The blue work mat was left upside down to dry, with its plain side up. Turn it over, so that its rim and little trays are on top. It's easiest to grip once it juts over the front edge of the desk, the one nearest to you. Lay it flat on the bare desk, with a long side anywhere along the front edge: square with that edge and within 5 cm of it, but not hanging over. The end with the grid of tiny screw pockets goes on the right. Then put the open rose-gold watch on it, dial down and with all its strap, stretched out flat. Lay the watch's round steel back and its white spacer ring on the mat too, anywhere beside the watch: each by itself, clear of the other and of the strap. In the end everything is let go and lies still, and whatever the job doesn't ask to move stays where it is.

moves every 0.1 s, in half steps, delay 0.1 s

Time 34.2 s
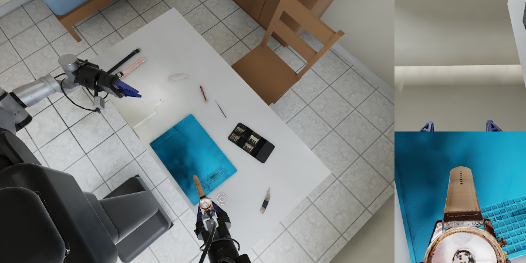C576 R502694233469564570592501540050e490629131 L441669332592500461500600500036e337647309

R449528588514474504490
R454532583510484505490
R457540571505490503490
R452542569504492501490
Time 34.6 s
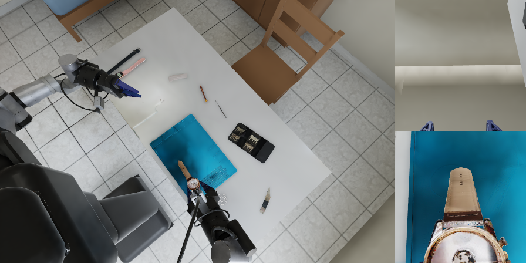C576 R491701251455558568583500555050e485660150 L441669332592500461500600500036e337647309

R463550551494494495490
R475556535484496488490
R485546521471498480490
R486534515463498474490
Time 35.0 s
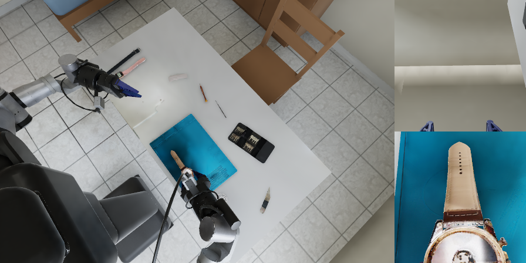C576 R485712259457567561582500557050e486662160 L441669332592500461500600500036e337647309

R489524514460496470490
R487522512460496470490
R488518516464496471490
R486518517467496474490
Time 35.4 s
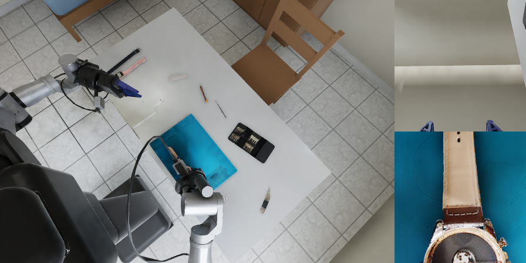C576 R483718261474589537582500557050e492660174 L441669332592500461500600500036e337647309

R491514511479498485490
R494508508490500495490
R501506502e509490510
Re509490502
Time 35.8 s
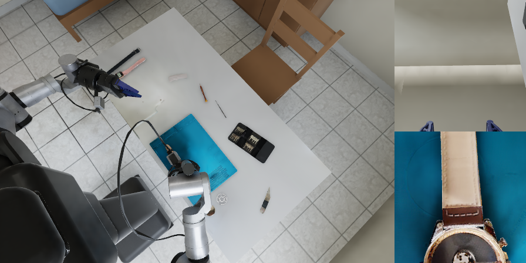C576 R481720264482595524582500558050e493659185 L441669332592500461500600500036e337647309

R504502499
hold
hold
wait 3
R500498500500500500516
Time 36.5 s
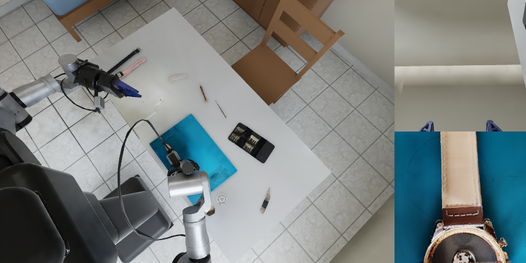C576 R482720264483596524582500558050e494658186 L441669332592500461500600500036e337647309

R500498500500500500516
R504482493500500500513
R508466485
R520454469501508498500e530470468
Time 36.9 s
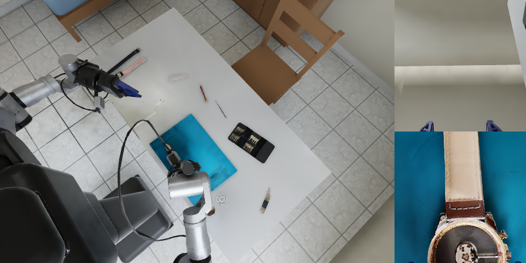C576 R482718262482596524582501558065e495657184 L441669332592500461500600500036e337647309

R528448454501516498500e533464450
R540468432499532498500
R547490415500546500500
R548500404500550500500
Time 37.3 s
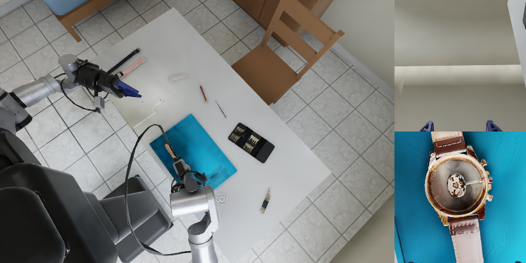C576 R489710251488596527591500541065e499652173 L441669332592500461500600500036e337647309

R548498408502552499500
R550498408500552500500e484470398
R550500408500552500500e479464404
R546500411500548500500
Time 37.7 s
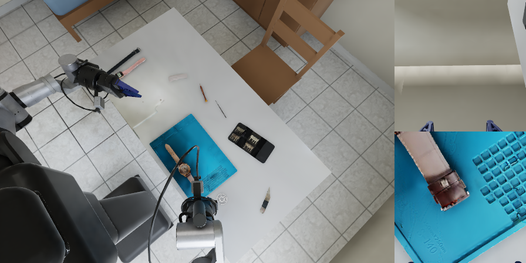C576 R500710232499596530600500503065e496648152 L441669332592500461500600500036e337647309

R543500414501546502500
R532500438500534500500
R519500459498522501500
R507500483500508500500
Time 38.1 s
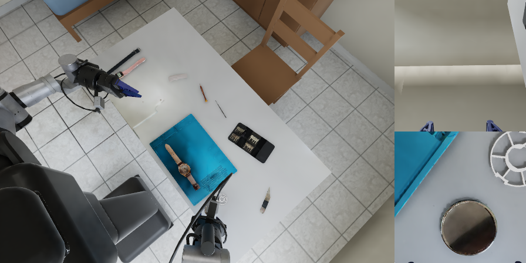C576 R508710217508596529597500474065e492642138 L441669332592500461500600500036e337647309

R503500495
hold
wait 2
R501510504
R503518510
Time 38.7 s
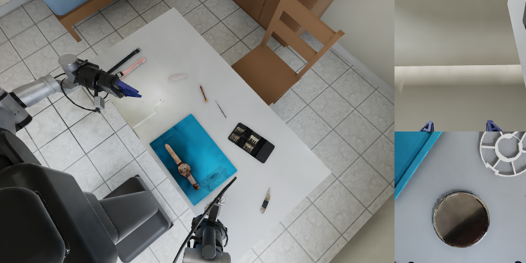C576 R509710216509595528596500472065e491642137 L441669332592500461500600500036e337647309

R500534521501500502496
R503546530
R500540521
R499530511
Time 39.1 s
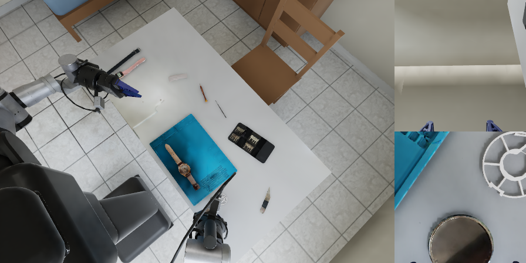C576 R510717220508595529596500472062e490646140 L441669332592500461500600500036e337647309

R499522504
R499518502
R499512502
R496508501
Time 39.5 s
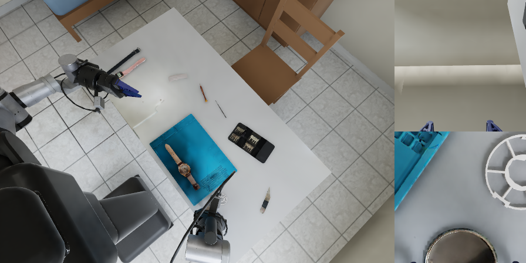C576 R511721221509595529596500472061e490649142 L441669332592500461500600500036e337647309

R496504501
R498504501
R498504501
R498504499
R498504499
R498504499
R498504499
R498504499
R498504499
R498504499
R498504499
R498504499
R498504499
R498504499
R498504499
R498504499498500501494
R498504499498500501494
R498504499500500500488
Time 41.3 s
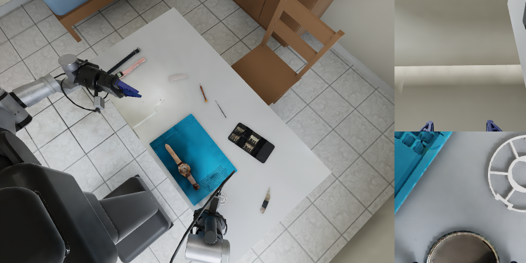C576 R510722221508595529596500472058e490649142 L441669332592500461500600500036e337647309

R499504496500500500488
R499504496498502501488
R500504494498502501488
R501504496498500501494
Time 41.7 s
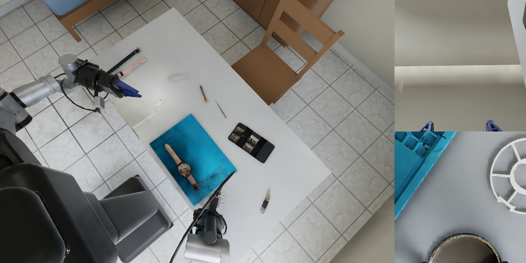C576 R510722221508595529596500472048e490649142 L441669332592500461500600500036e337647309

R501504496498500501494
R500504494498500501494
R500504494498500501504
R500504494
R500504494
R500504494
R500504494
R500504494
R500504494
R500504494
R500504494
R500504494
R500504494
R500504494
R499492498
R498480501
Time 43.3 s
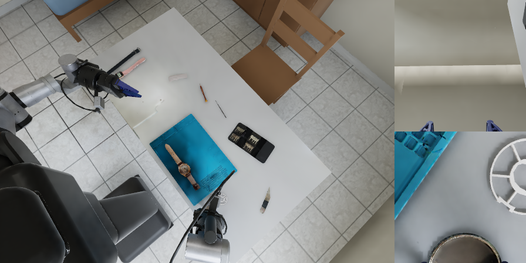C576 R510721221508595529596500472048e490649143 L441669332592500461500600500036e337647309

R496460520
R494448537
R481464577502494499500
R471484605502490499500
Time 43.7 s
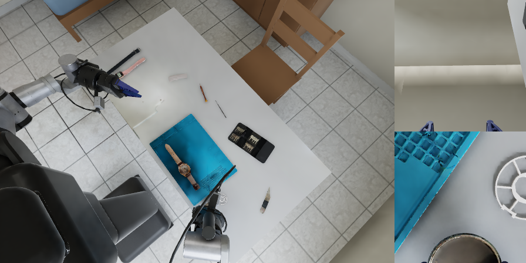C576 R509715226508596528596500472048e493649148 L441669332592500461500600500036e337647309

R466494617502490499500
R469496618499492498500
R466498617500490500500
R467498619500490500500
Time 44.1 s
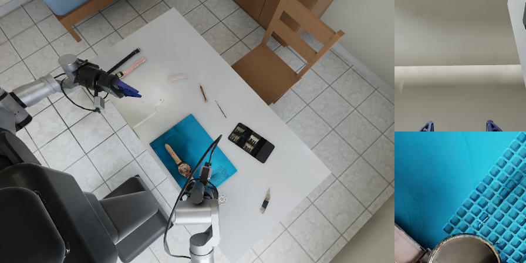C576 R502714250506596529598500478048e496655171 L441669332592500461500600500036e337647309

R470498616499492498500
R468498616500492500500e497480614
R474510593500494500500e493480588
R484522572
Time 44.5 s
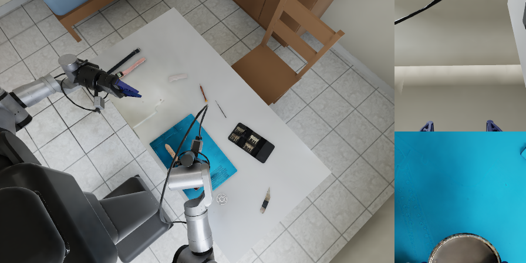C576 R495714274504595530599501484048e495655193 L441669332592500461500600500036e337647309

R490532536
R496534516
R499524504
R498514501
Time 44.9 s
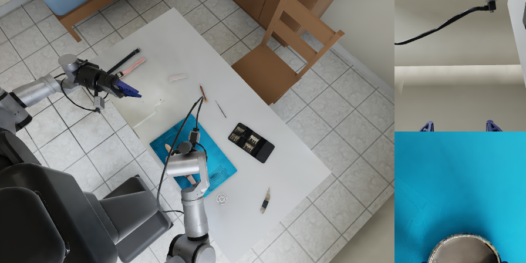C576 R493720281505595530599500485048e493655200 L441669332592500461500600500036e337647309

R500504500
hold
hold
hold
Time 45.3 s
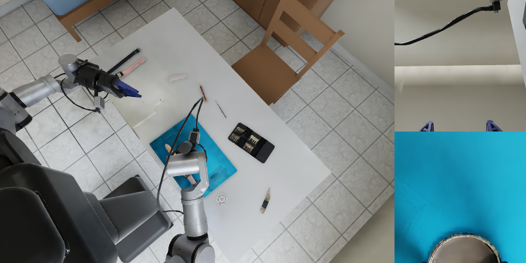C576 R493721281504595529599500485048e492655200 L441669332592500461500600500036e337647309

R498498501500498500516
R498498501500498500516
R503482495500500500510
R507468488
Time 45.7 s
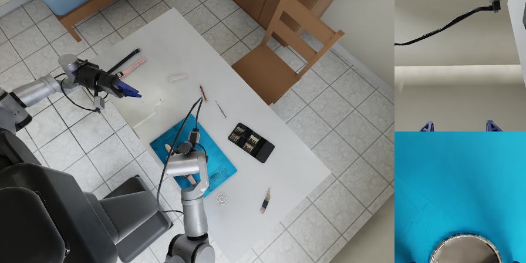C576 R493720281504596529599500485062e493655200 L441669332592500461500600500036e337647309

R522452470500502500500
R529446452500506500500
R544464424502514499500
R550486403502520499500
